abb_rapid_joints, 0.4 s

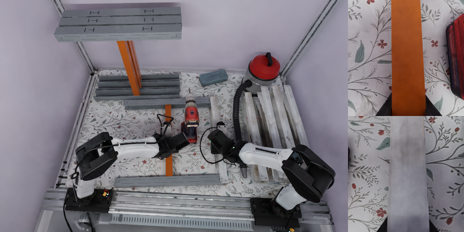R joints 49 98 45 -11 21 40, 280 -172 24, 55 7 -83, 8 -100 -3, 33. L joints -61 116 72 -30 -26 -62, 268 68 25, 52 -2 -86, 5 -100 5, 31. Camera -99 15 955, 49 3 -87, 5 -100 -1
T_ROB_R: MoveAbsJ [48.5,98.1,45.2,-11.0,21.0,39.6], vmax, fine, tool0;
T_ROB_R: g_MoveTo 33.3;
T_ROB_L: MoveAbsJ [-61.0,116.2,72.3,-29.5,-26.0,-61.6], vmax, fine, tool0;
T_ROB_L: g_MoveTo 30.7;

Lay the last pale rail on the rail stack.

T_ROB_R: MoveAbsJ [48.2,99.8,47.8,-18.8,28.7,38.4], vmax, fine, tool0;
T_ROB_R: g_MoveTo 9.6;
T_ROB_L: MoveAbsJ [-60.1,116.1,72.3,-30.7,-26.4,-62.9], vmax, fine, tool0;
T_ROB_L: g_MoveTo 8.9;
